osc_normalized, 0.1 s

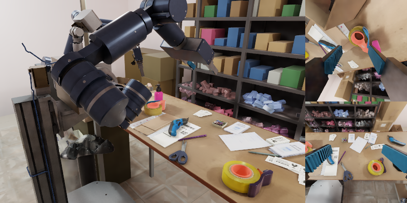R 262 -494 415, 79 1 -61, 1 -100 0, 92. L 434 114 253, 6 -31 -95, 54 81 -23, 48. Camera -358 -980 579, 58 73 -35, 78 -62 0

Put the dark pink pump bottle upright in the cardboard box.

[0.000, 0.000, 0.000, 0.000, 0.000, 0.000, -0.99, 0.159, 0.020, -0.059, 0.077, -0.046, 0.083, -0.08]
